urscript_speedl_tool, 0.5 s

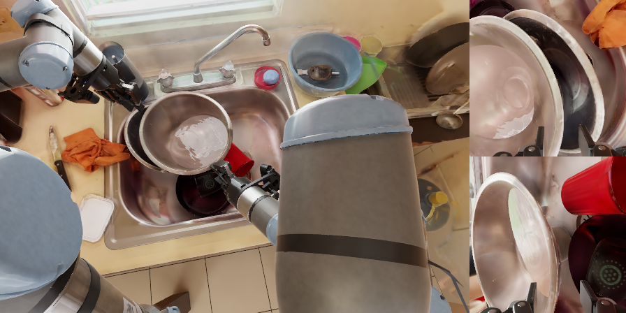R -48 718 238, -52 60 61, 27 79 -55, 45. L -284 653 413, 32 94 -10, -91 33 25, 37. Camera 895, 0 93 37, 100 0 0

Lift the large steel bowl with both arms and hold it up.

speedl(in_tool([0.003, -0.010, 0.060, -0.04, 0.02, -0.02]), a=5) # right
rq_move(124) # right
speedl(in_tool([-0.003, -0.002, 0.073, 0.05, 0.00, 0.00]), a=5) # left
rq_move(149) # left
